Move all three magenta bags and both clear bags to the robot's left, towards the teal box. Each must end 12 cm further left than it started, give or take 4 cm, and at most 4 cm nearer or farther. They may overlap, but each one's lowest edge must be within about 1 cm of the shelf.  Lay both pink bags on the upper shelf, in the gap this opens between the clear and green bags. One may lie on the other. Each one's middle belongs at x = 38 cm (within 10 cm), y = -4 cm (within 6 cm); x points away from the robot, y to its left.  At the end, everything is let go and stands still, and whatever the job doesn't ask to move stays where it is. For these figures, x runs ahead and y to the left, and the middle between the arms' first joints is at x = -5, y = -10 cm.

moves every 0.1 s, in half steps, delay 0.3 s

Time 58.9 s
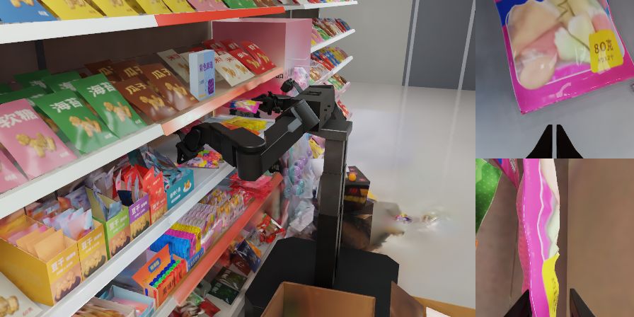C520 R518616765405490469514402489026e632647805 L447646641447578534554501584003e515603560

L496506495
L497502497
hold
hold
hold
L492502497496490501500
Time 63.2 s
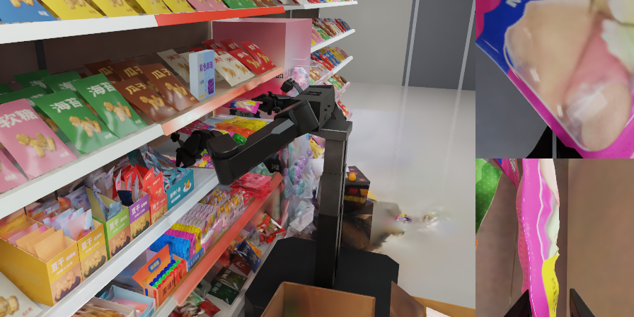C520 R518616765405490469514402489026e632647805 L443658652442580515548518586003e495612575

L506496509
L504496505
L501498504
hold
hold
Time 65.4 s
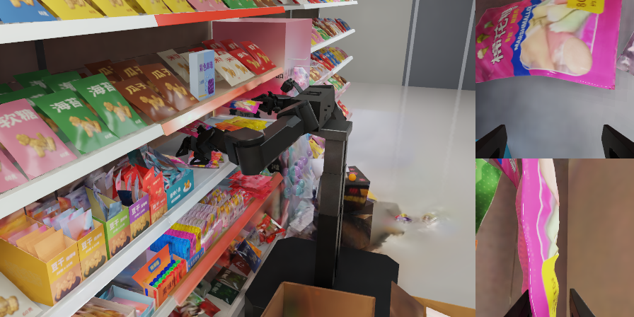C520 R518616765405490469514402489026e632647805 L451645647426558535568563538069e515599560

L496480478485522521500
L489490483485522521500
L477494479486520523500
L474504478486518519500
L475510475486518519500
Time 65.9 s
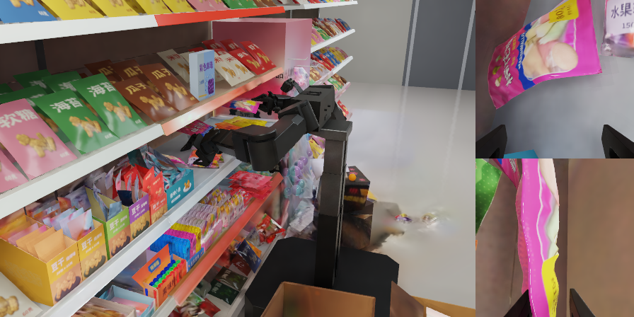C520 R518616765405490469514402489026e632647805 L455641646427550546560579511069e522594557

L478518478485518517500
L482526477483516516500
L483530485483518516500
L483532490482518514500
L479532496482516514500
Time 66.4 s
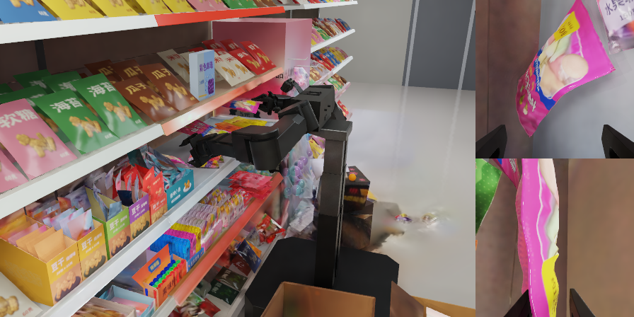C520 R518616765405490469514402489026e632647805 L452639647430539559541590488069e524594556

L478530504486514512500
L483528505488510509500
L482524499491506506500
L483522496493504503500
L483520496493504503500
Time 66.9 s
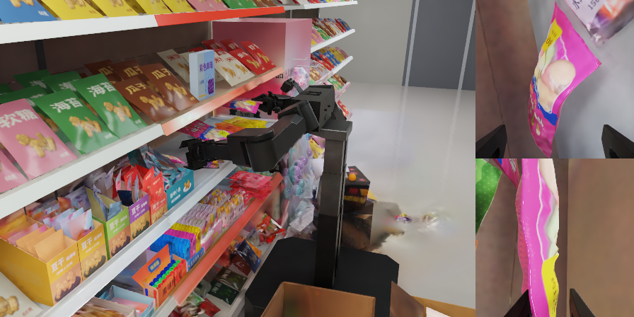C520 R518616765405490469514402489026e632647805 L450643650435537567521593469069e520595557

L484520498493504503500
L481520497493504505500
L483520496493504505500
L487518490
L490514487
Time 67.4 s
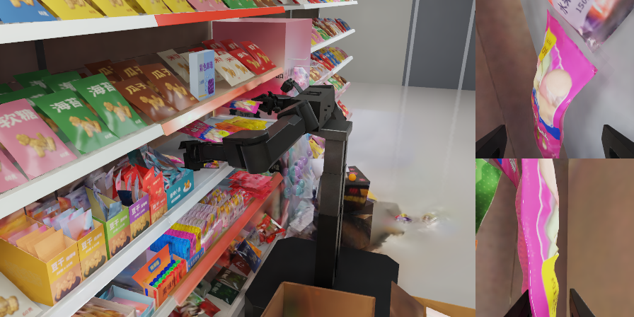C520 R518616765405490469514402489026e632647805 L448645653439537570512592462069e517597559

L492512486
L492512486
L494508490
L495504493
L499502496
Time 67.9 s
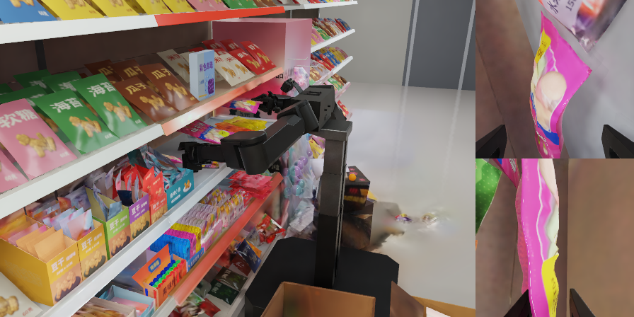C520 R518616765405490469514402489026e632647805 L447647653439537570510591460069e516598560

hold
hold
hold
hold
L478502522
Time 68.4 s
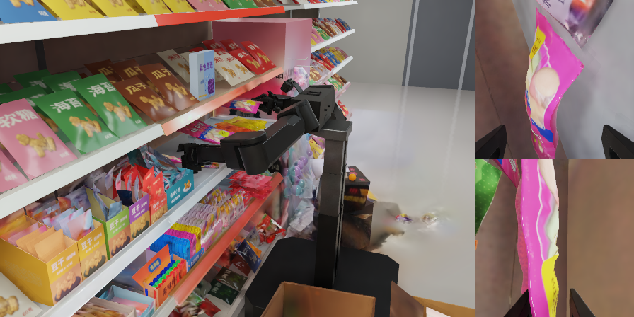C520 R518616765405490469514402489026e632647805 L446648652439538570511591460069e515599560

L459502542
L457496549
L500500500500500500500
L500500500500500500500
L503496507
hold
L501490504
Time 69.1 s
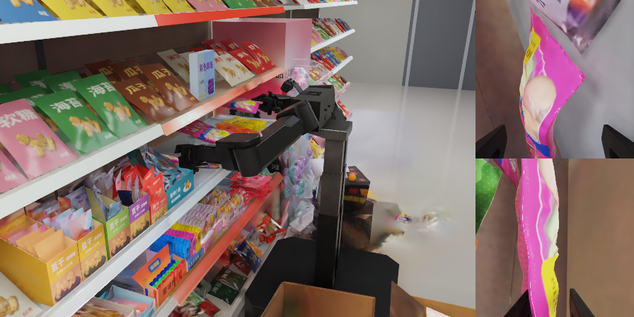C520 R518616765405490469514402489026e632647805 L444650655440540569512590459069e512601562

L500482504503500501500
L490480508503498503500
L481482512503496503500
L471482518503496503500
L460484523503494503500
L452484519501492504500
L450482520502492506500
L452482519504494505500
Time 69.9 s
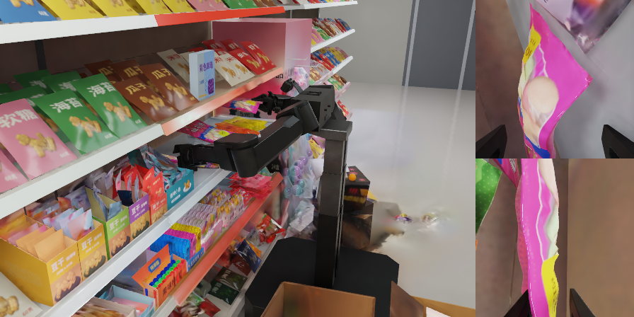C520 R518616765405490469514402489026e632647805 L441651656438540568514590459069e509602563

L454484519503494503500
L466482512503496503500
L470484512503496503500
L471486509501494502500
L475484512
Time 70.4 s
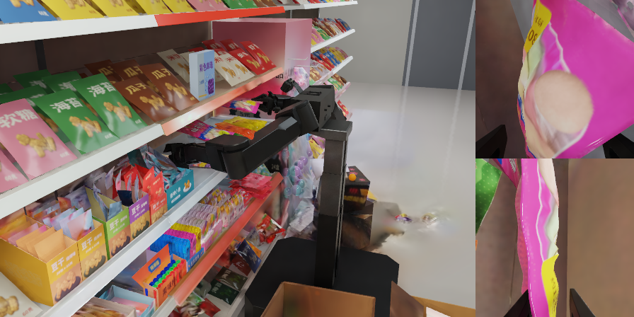C520 R518616765405490469514402489026e632647805 L432651660435540564515590460069e503605568

L479484513
L480484508
L480484508
L483482507503500503481
L489480504501500502481
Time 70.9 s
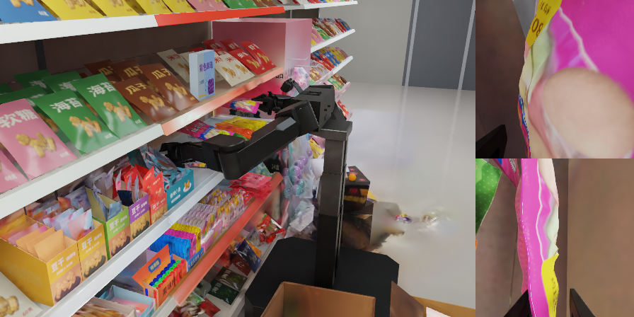C520 R518616765405490469514402489026e632647805 L428651662433540563516590460069e500606570

L489478504499500503470
L490472506501500502481
L490476508501500502469
L491482506498500501474
L493484503498502501466
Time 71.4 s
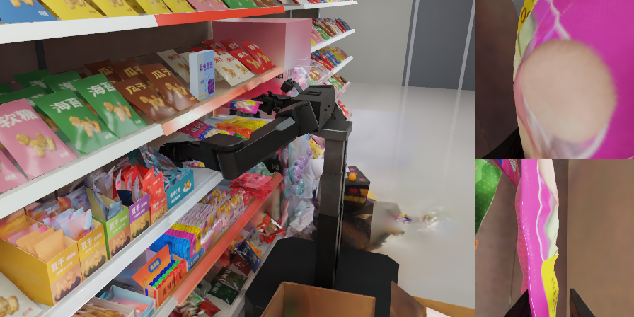C520 R518616765405490469514402489026e632647805 L426650662433541562517589459038e499606571

L493484503498500501467
L492490501498500501468
L494490500
L494492500
L494492500
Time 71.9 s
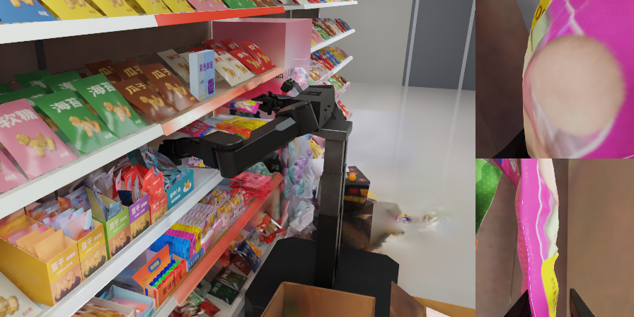C520 R518616765405490469514402489026e632647805 L425648662434543562517589457033e499606571

L494492500
L494492500
L496494500
L498494501
L498496501
hold
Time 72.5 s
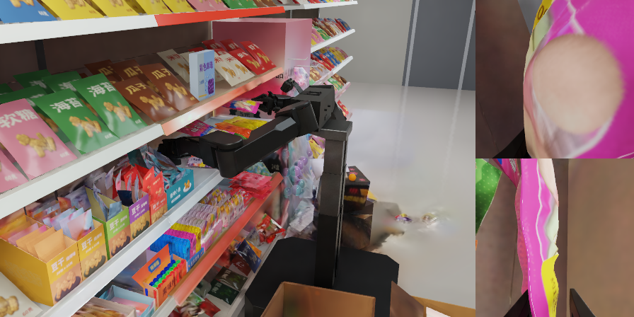C520 R518616765405490469514402489026e632647805 L425647662434543562516589457032e498605571

hold
L507482497506492498490
L515470494511486496490
L527460502519488494490
L533452506529486493490
L532456504530484494490
L536468505529486493490
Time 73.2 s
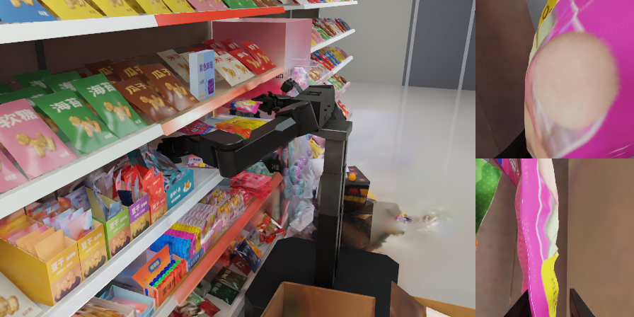C520 R518616765405490469514402489026e632647805 L425645662431542559523590463030e499605571

L539478506529488491490
L538476504529486491490
L538478502529486493490
L538480502527486493490
L534484499529486491490
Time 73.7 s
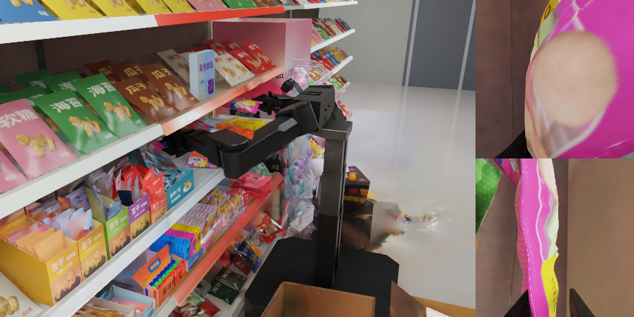C520 R518616765405490469514402489026e632647805 L429635662423530556533594494030e502605568

L532482500532488494490
L529484497531486492490
L528488495529486491490
L526480496530486494490
L525482499531486492490
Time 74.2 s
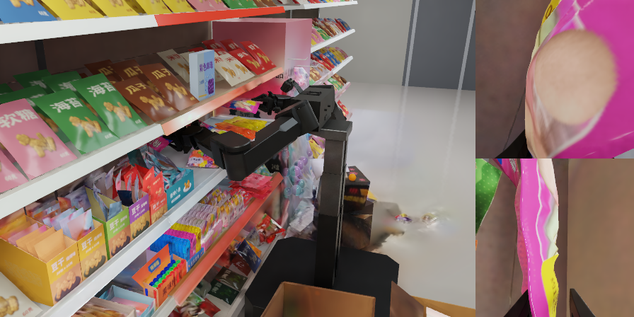C520 R518616765405490469514402489026e632647805 L433629660415520549537589527030e504606567

L527486502531488492490
L525484503529486493490e496528506
L524492506530486490490e489534511
L519496505532488494490
L513506499529486493490
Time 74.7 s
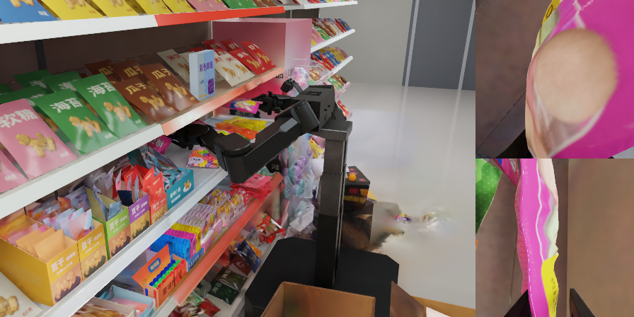C520 R518616765405490469514402489026e632647805 L434623655408513537533576556030e504609567

L509514494529484493490
L508514499530484494490
L510512498528484495490
L506510500530486494490
L506508498533486496490
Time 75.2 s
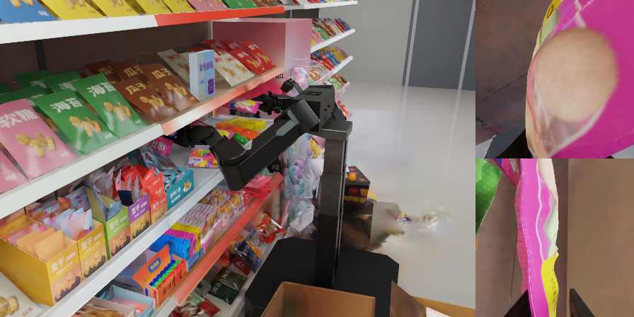C520 R518616765405490469514402489026e632647805 L434624651403510520522553582030e500617571

L500504496533486496490
L498504494533486496490
L493504488532484494490
L490508485531484492490
L486506480531484492490e499540518
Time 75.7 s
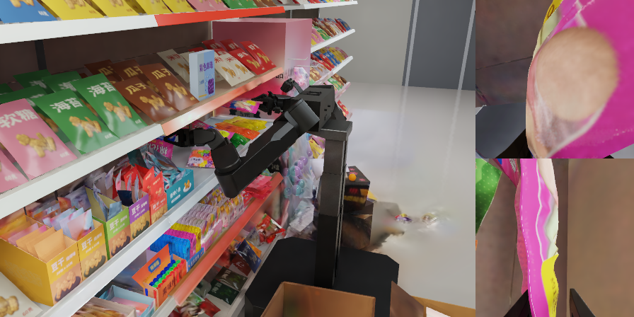C520 R518616765405490469514402489026e632647805 L434625650401510509512529595030e497625576

L484510476530484490490e502544516
L485512474530482488490
L486508475523484488490
L488502481517488493490
L490496485514490497490e503528512
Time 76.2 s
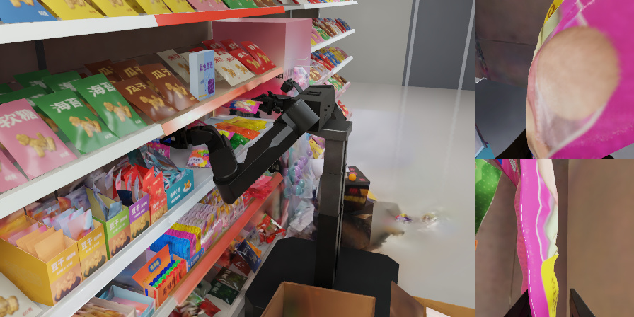C520 R518616765405490469514402489026e632647805 L430626645401515497498501600030e495633581

L491496488511492496490e503532514
L495506487513490495490
L494510485510492494490
L493502483510492498490
L496502489507494497490e506528510
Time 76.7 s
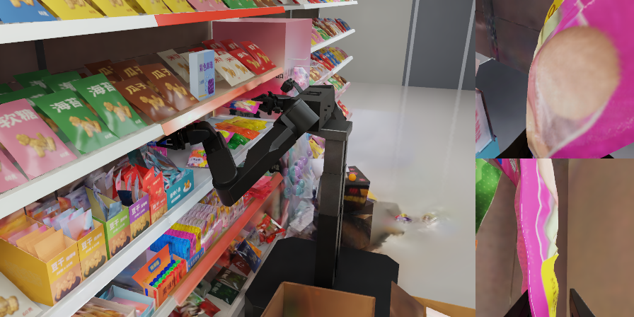C520 R518616765405490469514402489026e632647805 L428626641403523490487487598030e495638584

L499504498e506526510
L502506499
L503506497
L503506497
L503506497
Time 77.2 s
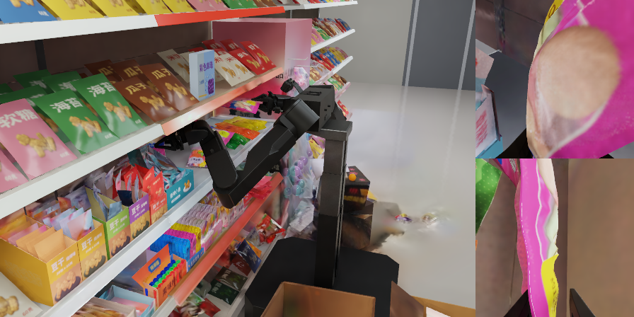C520 R518616765405490469514402489026e632647805 L426626638404526487482482597029e495641586

L502504499
hold
hold
L498498494503498501490
L492500490
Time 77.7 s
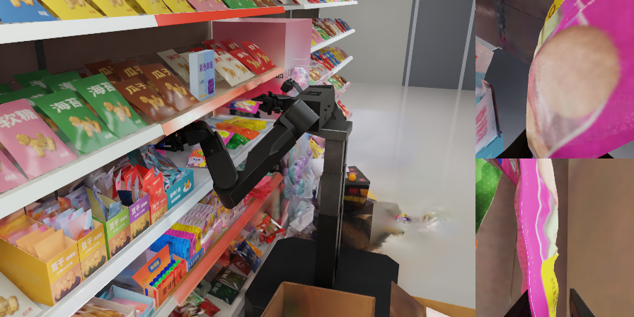C520 R518616765405490469514402489026e632647805 L426627638405527487482482597029e495642586

L485502484505496502490
L480506478507494501490e514536509
L485508484506496500490e513536512
L489512489506496500490
L489508489503496501490
L488508487504496499490
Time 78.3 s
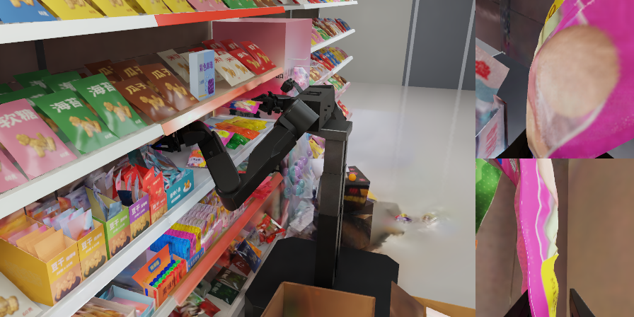C520 R518616765405490469514402489026e632647805 L424627635404525486480479596029e497645586

L491510495
L491510495e509526512
L491512495503498501490e512530513
L493516494504496500490
L496510495
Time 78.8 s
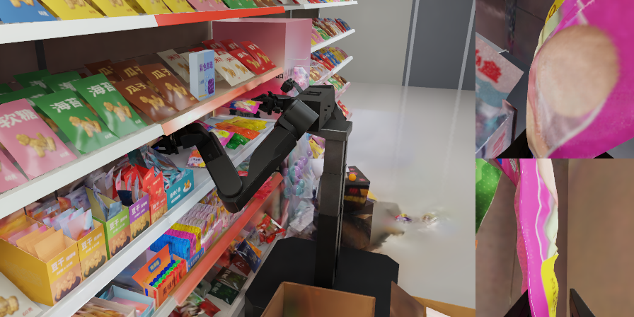C520 R518616765405490469514402489026e632647805 L422628633404526485479476595029e498648587

L496506495
L497508499
L497506499
hold
L498504501
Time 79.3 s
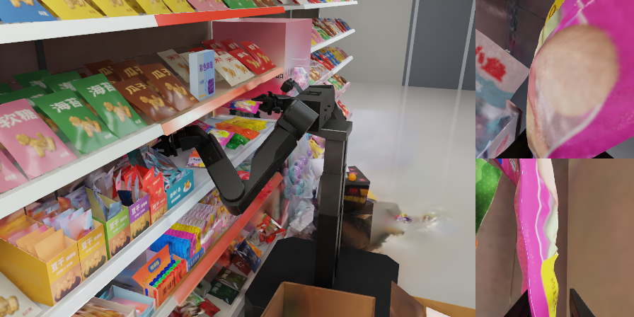C520 R518616765405490469514402489026e632647805 L421629631404525484478475594029e500652588

L498504501
L499504503
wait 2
L499500503502500499514
L500498504502500499507
L499498507502500499514
L497494508500500500508
L501492508499500503508
L504486505
